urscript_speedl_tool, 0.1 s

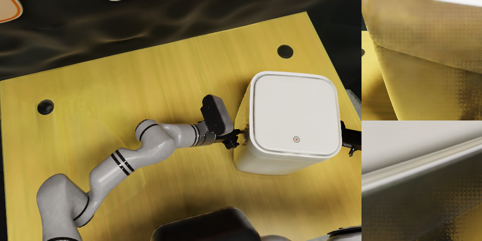R 395 830 264, -60 68 43, 59 0 81, 0. L 161 828 261, 69 68 25, 33 1 -94, 0. Camera 977, 0 94 34, 100 0 0

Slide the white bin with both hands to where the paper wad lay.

speedl(in_tool([-0.032, 0.036, -0.033, 0.00, 0.00, 0.00]), a=5) # right
rq_move(255) # right
speedl(in_tool([-0.029, -0.003, -0.037, 0.00, 0.00, 0.00]), a=5) # left
rq_move(255) # left
